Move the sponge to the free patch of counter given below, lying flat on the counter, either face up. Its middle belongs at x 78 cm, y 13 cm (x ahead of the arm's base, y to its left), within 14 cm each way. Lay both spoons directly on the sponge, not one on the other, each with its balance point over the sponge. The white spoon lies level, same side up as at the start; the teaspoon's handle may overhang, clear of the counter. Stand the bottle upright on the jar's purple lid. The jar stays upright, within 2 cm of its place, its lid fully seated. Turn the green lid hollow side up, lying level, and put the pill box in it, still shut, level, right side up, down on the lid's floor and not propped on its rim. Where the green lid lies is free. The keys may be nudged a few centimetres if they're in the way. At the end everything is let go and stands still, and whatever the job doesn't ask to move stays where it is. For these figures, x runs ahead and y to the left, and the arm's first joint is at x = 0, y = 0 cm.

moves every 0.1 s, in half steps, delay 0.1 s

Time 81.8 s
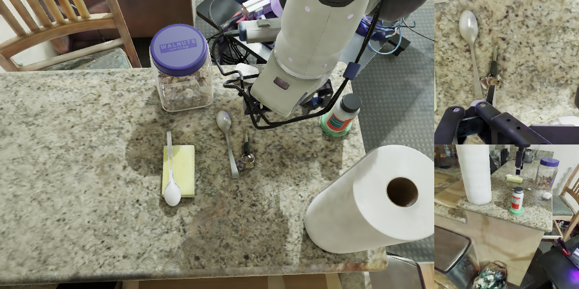C567 R525648325499600502599501512087e548558440

R588480522497508497500
R573482518497508497500
R576482519497508497500
R579480523497508497500
R589480524497508497500
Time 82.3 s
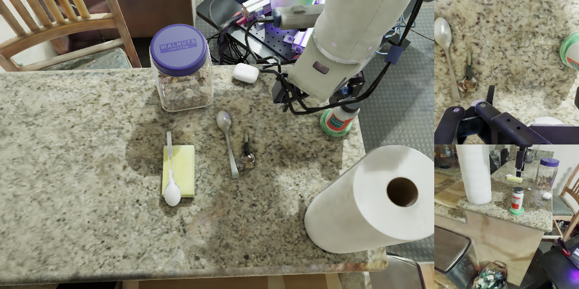C567 R538646329499600501599501511087e553557446

R573482518497506497500
R574484519497506497500
R569484516498508495500
R567486516500508496500
R563486514500506496500
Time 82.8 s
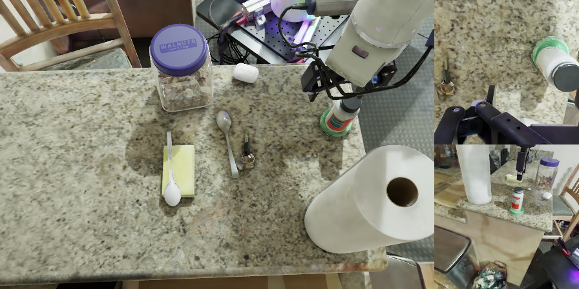C567 R551644334498600501599502510087e556556452

R546488508500506496500
R540492507500506496500
R535496505500506496500
R535498503500506496500
R536498501500506496500
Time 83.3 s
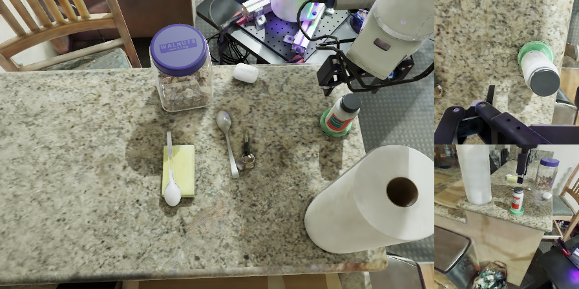C567 R558644336498600501600502509087e558555454

R533496498498506495500
R526498495498506495500
R518502492498506495500
R515508489498506495500
R513506488496504494500
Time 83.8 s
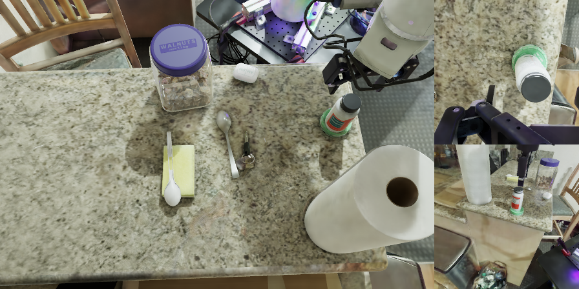C567 R560646338497600502600502509087e558555455

R514502486496504494500
R516498487496504494500
R516494487498504495500
R516492487498504495500
R517490485498504495500
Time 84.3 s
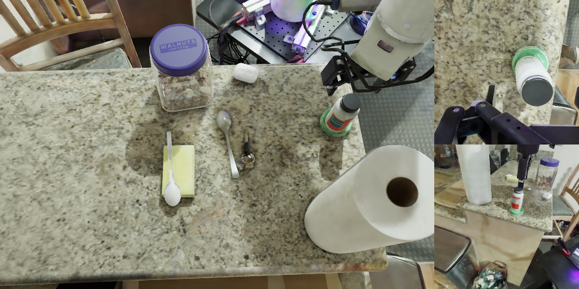C567 R560647338498600501600502509087e558555455

R514492486498504495500
R509492488
R504492491
R501494492
R498498493
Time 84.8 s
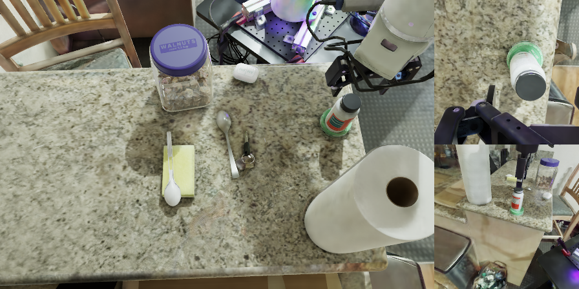C567 R562646337500600500600500507087e558555455

hold
R498504499
R500504500
hold
hold
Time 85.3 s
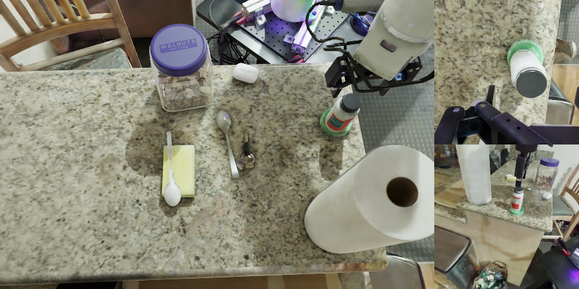C567 R562646336500600500600500507087e558555455

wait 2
R499498504
R499498504
R499500504
hold
R499520502
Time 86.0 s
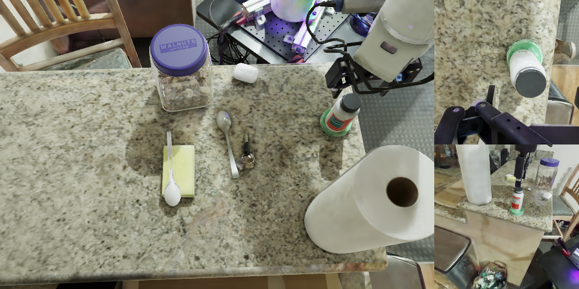C567 R562646336500600500600500507087e558555454

R497540501
R497558501
R498568499
R499562497
R497554497
